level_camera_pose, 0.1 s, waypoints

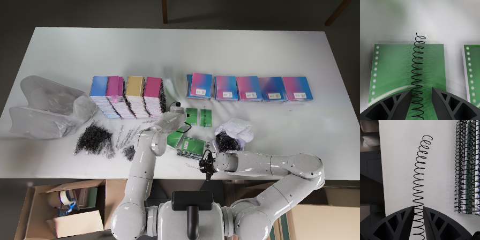R 148 1162 185, -42 91 4, 13 2 99, 10. L 8 1217 552, 3 90 44, 100 -1 -6, 31. Camera 1235, 1 92 39, 100 -2 0
R537790296458591504513502599010 L502804388503590544600499494031

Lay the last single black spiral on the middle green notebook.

R536784298458591505513500599000 L502804388503590544600499494034
